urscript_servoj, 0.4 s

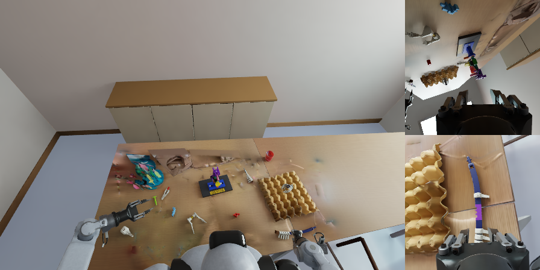R joints -145 41 76 135 145 17 36, 223 -452 62, 45 -17 -88, -89 -2 -45, 37. L joints -29 24 76 -107 123 26 -59, 349 327 295, 50 -80 -33, 85 39 34, 43. Camera -54 53 1290, 66 -1 -75, -4 -100 -2
servoj([-2.5370, 0.7237, 1.3300, 2.3567, 2.5367, 0.2953, 0.6325]) # right
rq_move(151) # right
servoj([-0.5076, 0.4244, 1.3307, -1.8686, 2.1499, 0.4506, -1.0241]) # left
rq_move(134) # left

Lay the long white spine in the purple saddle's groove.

servoj([-2.5015, 0.6750, 1.2717, 2.3148, 2.5340, 0.3154, 0.6165]) # right
rq_move(147) # right
rq_move(133) # left
